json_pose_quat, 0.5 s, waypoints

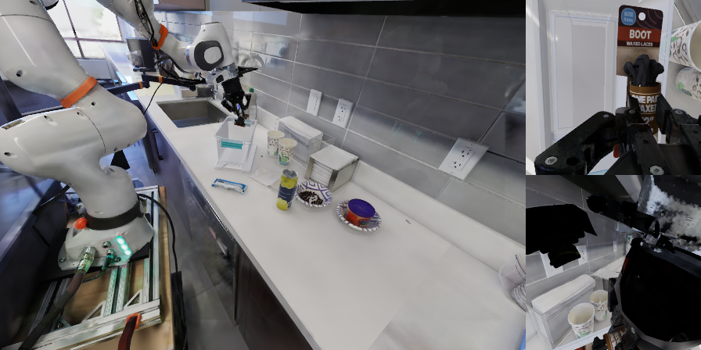R 457 357 205, 34 -1 -94, 85 -43 31, 20. Camera 172 -513 523, 36 74 -57, 92 -38 9
{"arm": {"position": [0.457, 0.357, 0.205], "rotation": [0.098, 0.833, 0.525, 0.144], "gripper": 0.020}}

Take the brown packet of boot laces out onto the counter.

{"arm": {"position": [0.450, 0.347, 0.201], "rotation": [0.094, 0.837, 0.524, 0.127], "gripper": 0.000}}
